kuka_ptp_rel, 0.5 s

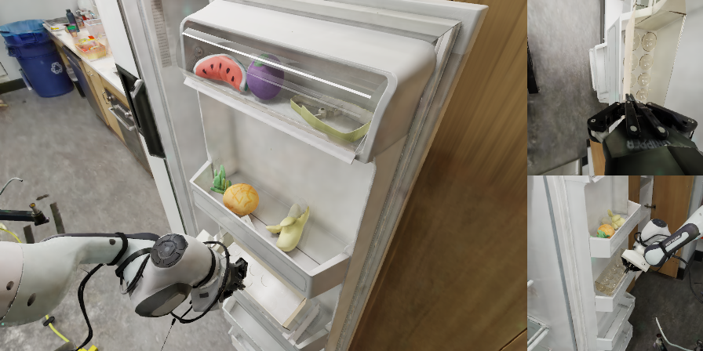R joints -7 12 4 -128 7 165 76, 649 -25 134, 41 4 -91, 91 9 42, 3. Camera 438 -421 915, 47 60 -65, 77 -64 -3

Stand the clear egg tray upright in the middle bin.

PTP_REL {A1 1.06, A2 4.58, A3 -0.80, A4 4.80, A5 -1.45, A6 -2.54, A7 1.49}
GRIP(0.1)
